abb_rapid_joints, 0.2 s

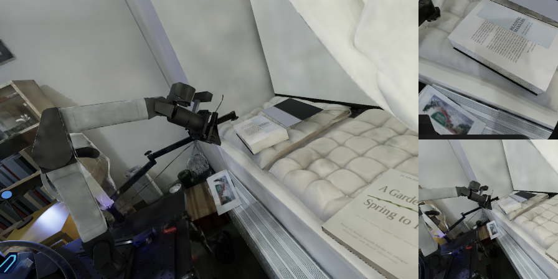R joints 27 104 84 -30 -3 -3, 406 218 158, 55 35 -76, 52 -85 -1, 46. Camera 400 -387 457, -1 91 -42, 90 -17 -39
MoveAbsJ [27.3,104.1,84.3,-29.5,-3.3,-2.7], vmax, fine, tool0;
g_MoveTo 46.4;

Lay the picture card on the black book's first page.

MoveAbsJ [32.8,94.7,77.6,-38.8,-0.4,0.0], vmax, fine, tool0;
g_MoveTo 56.5;
